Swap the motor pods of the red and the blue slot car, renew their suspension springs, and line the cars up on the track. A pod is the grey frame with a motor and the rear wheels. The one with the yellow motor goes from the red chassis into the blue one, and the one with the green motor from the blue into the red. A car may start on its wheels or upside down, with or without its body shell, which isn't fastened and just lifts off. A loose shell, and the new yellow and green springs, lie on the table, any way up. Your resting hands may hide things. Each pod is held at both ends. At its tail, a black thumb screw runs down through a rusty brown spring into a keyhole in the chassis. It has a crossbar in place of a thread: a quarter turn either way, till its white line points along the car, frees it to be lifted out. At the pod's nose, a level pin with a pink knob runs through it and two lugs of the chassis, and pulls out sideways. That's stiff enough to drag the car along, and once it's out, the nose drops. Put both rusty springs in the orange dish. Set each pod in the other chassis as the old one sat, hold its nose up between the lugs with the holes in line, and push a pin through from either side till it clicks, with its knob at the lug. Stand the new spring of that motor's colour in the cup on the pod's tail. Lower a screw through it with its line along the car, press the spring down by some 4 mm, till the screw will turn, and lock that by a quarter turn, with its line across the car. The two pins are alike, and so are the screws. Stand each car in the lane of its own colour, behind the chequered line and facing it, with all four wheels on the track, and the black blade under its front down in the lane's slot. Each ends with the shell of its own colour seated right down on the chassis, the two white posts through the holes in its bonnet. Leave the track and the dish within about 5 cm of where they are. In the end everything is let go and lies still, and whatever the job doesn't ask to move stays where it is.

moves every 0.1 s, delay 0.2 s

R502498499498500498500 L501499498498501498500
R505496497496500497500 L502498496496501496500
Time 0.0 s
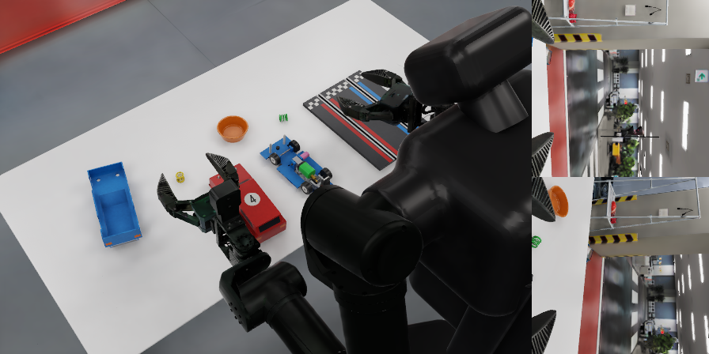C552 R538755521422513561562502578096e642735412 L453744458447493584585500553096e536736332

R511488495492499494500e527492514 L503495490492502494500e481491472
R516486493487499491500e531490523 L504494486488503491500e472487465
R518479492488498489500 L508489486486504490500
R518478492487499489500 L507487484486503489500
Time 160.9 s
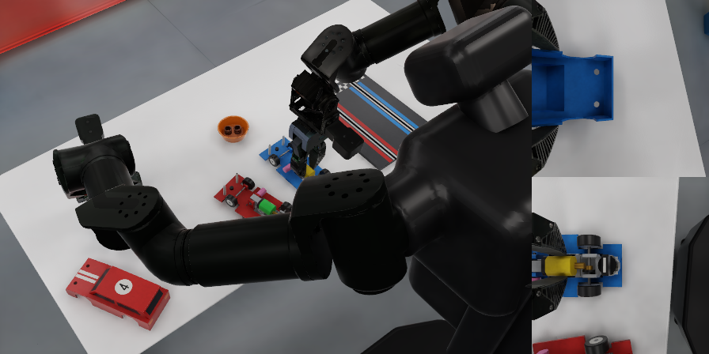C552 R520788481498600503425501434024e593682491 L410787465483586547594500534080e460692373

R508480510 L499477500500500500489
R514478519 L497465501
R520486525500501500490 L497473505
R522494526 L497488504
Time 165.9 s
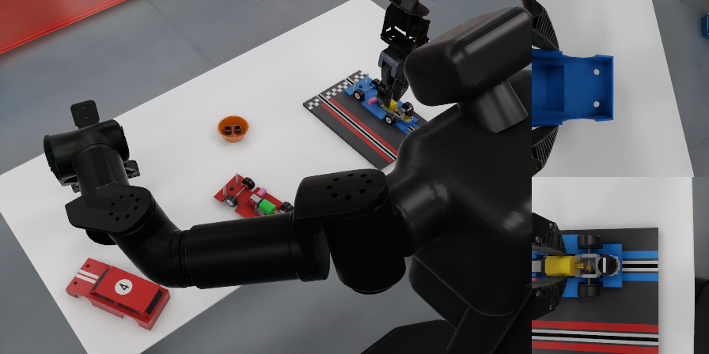C552 R574786533500600500422500437024e623675497 L410777465483587547594500534080e458688370

R501502499500500500514
R500502499500500500513
R500501499500500500511
R501501499500500500505
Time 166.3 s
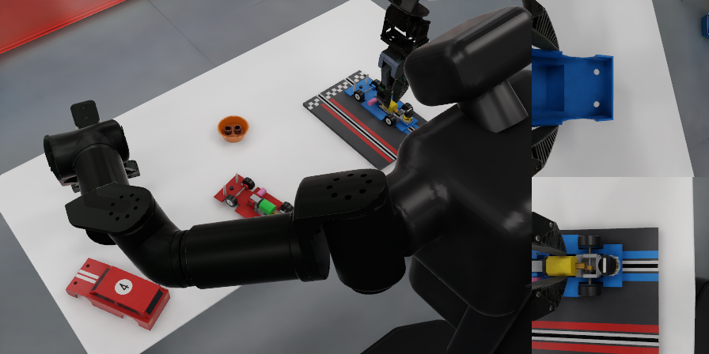C552 R574786533500600500422500437028e623675497 L410777465483587547594500534080e458688370

hold
hold
hold
hold
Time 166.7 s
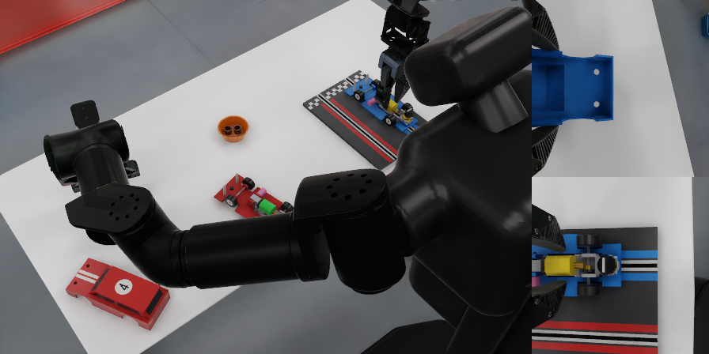C552 R574786533500600500422500437036e624675497 L410777465483587547594500534080e458688369

R500492500 L504497500502500498490
R500484500 L508494499504500496490
R490479493501499502500 L517489496509500493490
R481478485502499503500 L525485494512500490490
R476487477502498504500 L522486491511500490490
R474496474503497504500 L520488494509500491490
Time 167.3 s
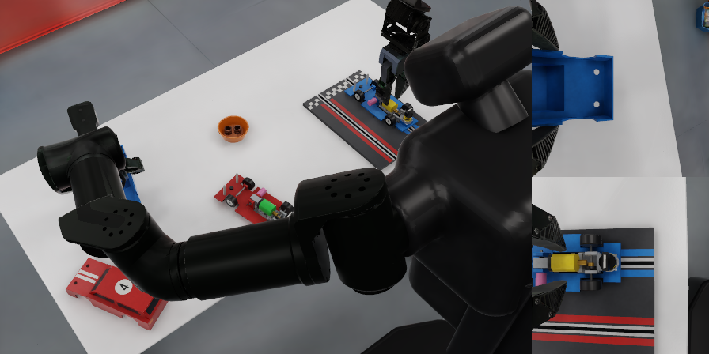C552 R572781531499600501422500437036e626673497 L415773464490583555593489534080e457688363

R474500471502497504500 L519489495508500492490
R483500480501497503500 L513493497505500495490
R484500482501498502500 L512494496505500494490
R479500478503498503500 L516490497508501492490
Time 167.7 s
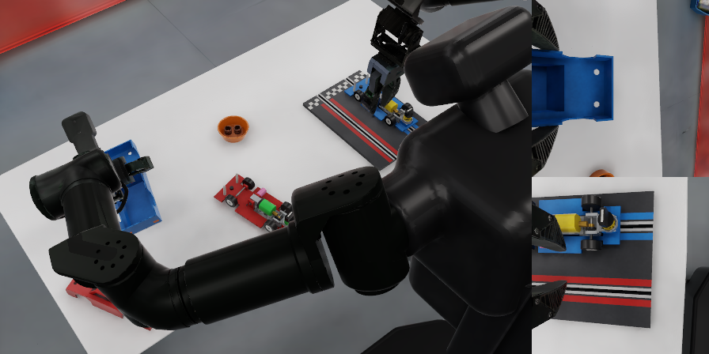C552 R563779521494600505424499435036e630673497 L423767462499575566591473532080e457687351

R473500470502497504500 L515490494508500491490
R483500480501498502500 L511496496505500494490
R483500481501498502500e499510499 L510496497505500495490
R477499477502497503500e497512498 L513493497507501492490
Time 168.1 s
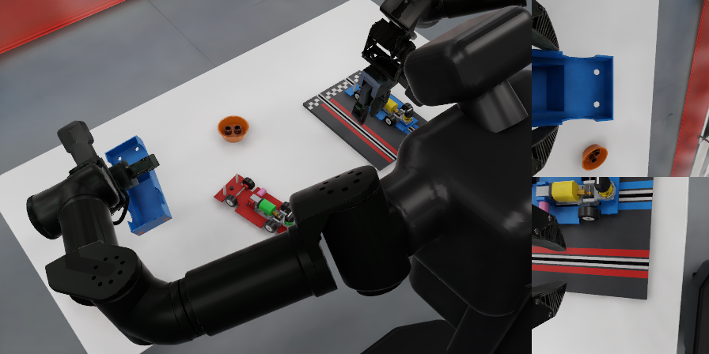C552 R555779513491599508426498433036e631675496 L428763461507568573587460528080e457687344

R472500469502496504500 L514492495507501491490
R481500480502498503500 L508496496504500494490
R482500480501498503500 L508497497504501494490
R478500478502498503500 L510494498507501491490
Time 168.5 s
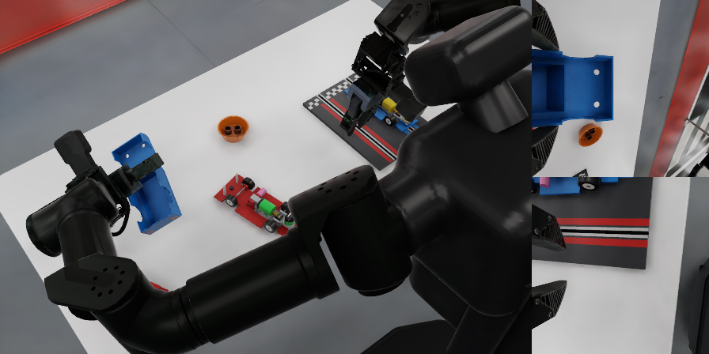C552 R547779504487598511428498431036e629678496 L433759460514559579583449523080e458687340

R473500470503496503500 L509495495507500491490
R482500479502497502500 L506499496504500495490
R482500479501498502500 L507498497504501494490
R477499478503498503500 L510493498506502491490
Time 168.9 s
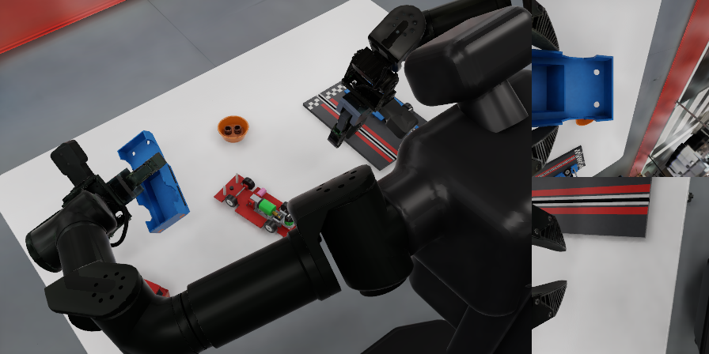C552 R539779495483597514430498429036e626681496 L437756459521550584577439517080e458687338

R473500470502496504500 L509495496506501490490
R483500479501498502500 L505498498504501494490
R483500480502498502500 L505499498504501494490
R477499477503498503500 L508496498506502491490
